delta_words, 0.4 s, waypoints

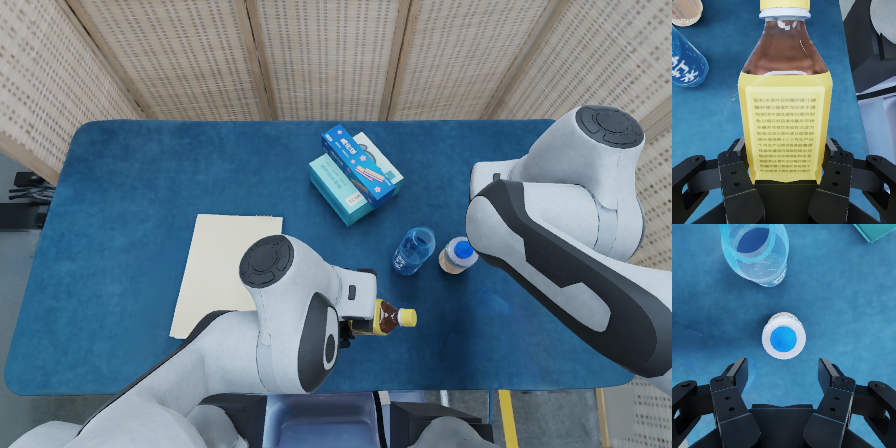R 297 636 240, 0 100 0, 19 0 98, 62. L 44 698 91, 35 93 -7, -11 -3 -99, 56. Camera 838, 2 93 37, 100 -2 0

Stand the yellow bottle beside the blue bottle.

R right 0 tipaway 0 close 1 L right 3 up 43 away 55 tipnear 2 cw 1 tipright 24 close 40
